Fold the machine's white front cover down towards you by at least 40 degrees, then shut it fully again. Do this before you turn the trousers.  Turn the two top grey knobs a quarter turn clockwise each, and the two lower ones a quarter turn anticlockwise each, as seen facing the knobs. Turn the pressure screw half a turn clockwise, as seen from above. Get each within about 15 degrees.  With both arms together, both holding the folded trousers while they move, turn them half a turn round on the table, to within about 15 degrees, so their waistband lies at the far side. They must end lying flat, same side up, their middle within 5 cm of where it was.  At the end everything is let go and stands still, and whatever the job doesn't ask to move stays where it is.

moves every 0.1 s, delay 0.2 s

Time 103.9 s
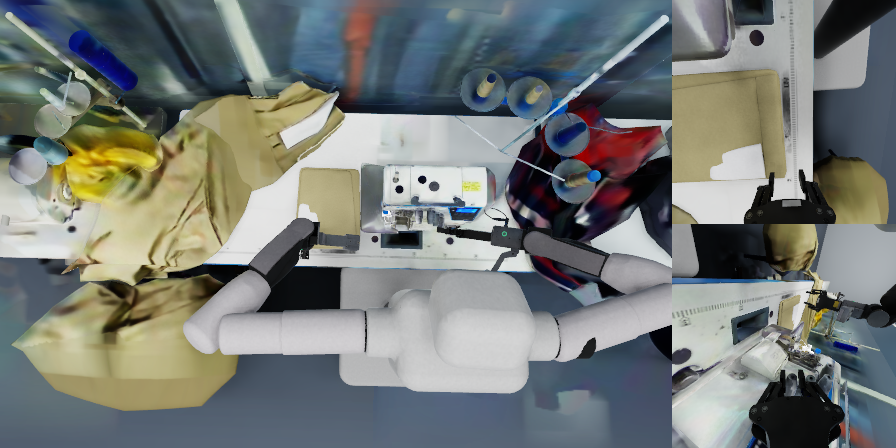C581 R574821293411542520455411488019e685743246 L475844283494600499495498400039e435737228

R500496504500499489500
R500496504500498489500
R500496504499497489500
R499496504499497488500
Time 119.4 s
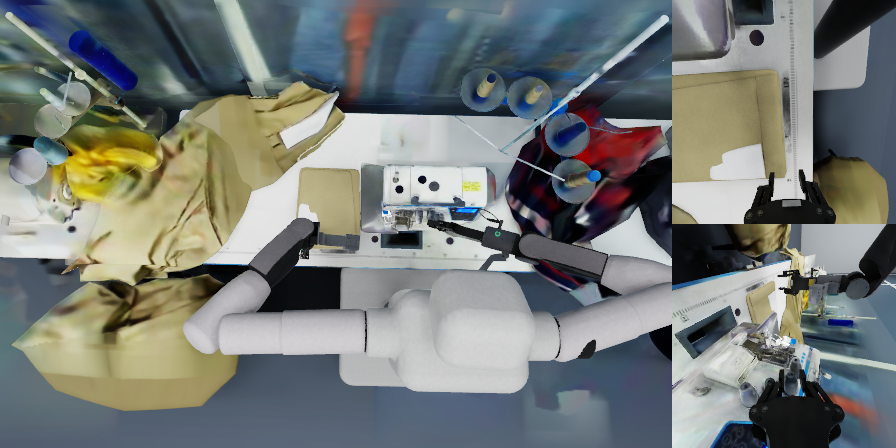C581 R564807295411532531468405508022e685741247 L475844283494600499495498400039e435737228

R499500495
R499500490
R499500489
R499500491
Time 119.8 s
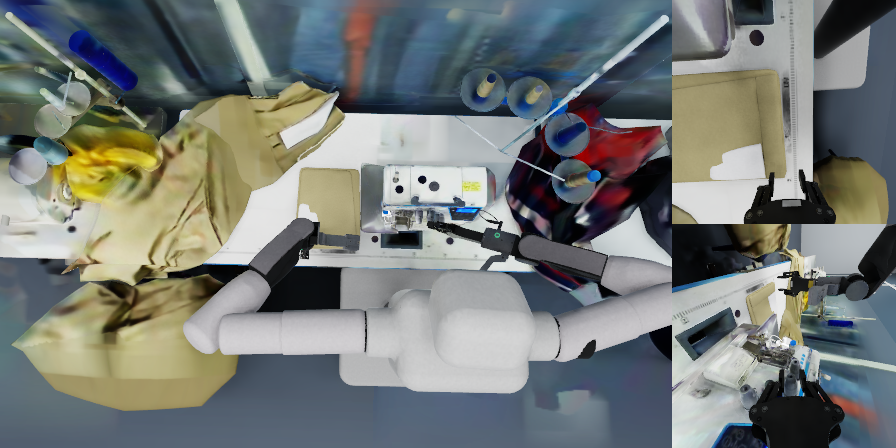C581 R564806294411532531469405507022e685741247 L475844283494600499495498400039e435737228

R502503493502498498500
R504505493505496497500e502503492
R503505495504496498500e502504493
R504506498504497498500
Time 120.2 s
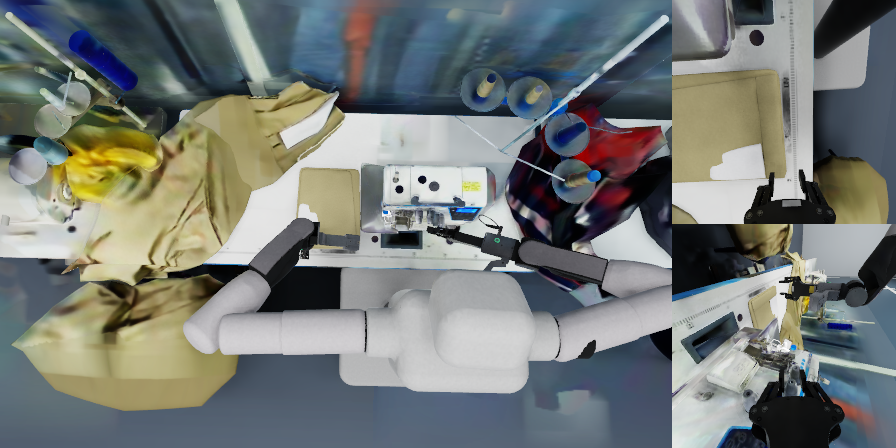C581 R564807290410533529466406503022e686741245 L475844283494600499495498400039e435737228

R505506500505496497500
R505505501505496497500
R503503502503498499500
R502502501503498499500
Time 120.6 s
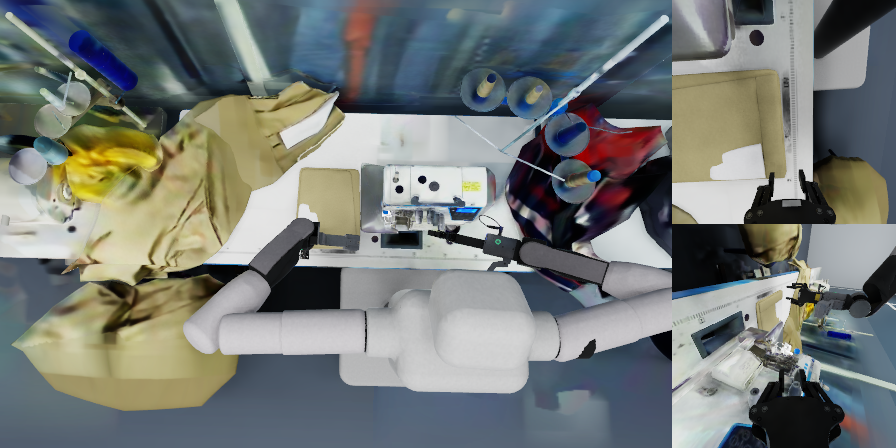C581 R565810289410535526463407495022e686742244 L475844283494600499495498400039e435737228

R502503500504497498500
R502504499504496498500
R502504500503497499500
R502503500502498499500
